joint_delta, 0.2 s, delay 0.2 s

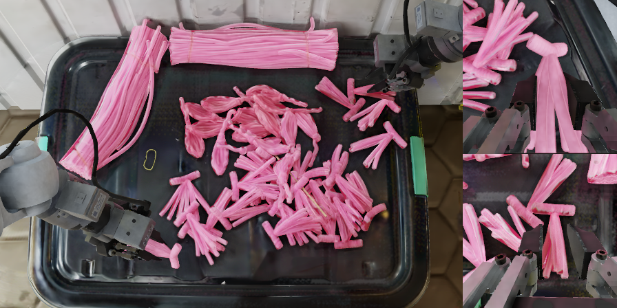R joints -10 67 -35 27 1 11 -65, 568 -200 48, 0 46 -89, 100 -1 -1, 25. L joints 17 -36 66 -82 -12 -16 44, 277 166 35, -22 -56 -80, -93 36 1, 25. Camera 95 48 1150, 30 0 -95, -1 -100 0

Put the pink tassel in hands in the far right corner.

R438363526752540435488506 L500537460437498529532475
